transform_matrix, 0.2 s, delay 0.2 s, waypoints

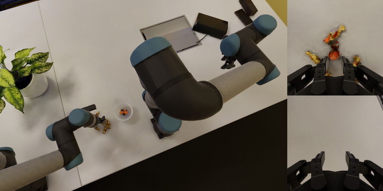R 177 -843 221, 0 -1 -100, 83 -56 0, 46. L 174 -35 21, 0 0 -100, -6 -100 0, 30. Camera -19 -266 941, 26 -11 -96, -39 -92 0
right matrix: 0.561 0.828 -0.001 0.177 0.828 -0.561 -0.006 -0.843 -0.006 0.002 -1.000 0.221; gripper: 0.046
left matrix: 0.998 -0.058 -0.005 0.174 -0.058 -0.998 -0.004 -0.035 -0.004 0.004 -1.000 0.021; gripper: 0.030

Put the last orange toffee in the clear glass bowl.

right matrix: 0.552 0.834 -0.002 0.177 0.834 -0.552 -0.001 -0.844 -0.002 -0.001 -1.000 0.221
left matrix: 0.998 -0.058 -0.003 0.187 -0.058 -0.998 -0.005 -0.034 -0.002 0.005 -1.000 0.021
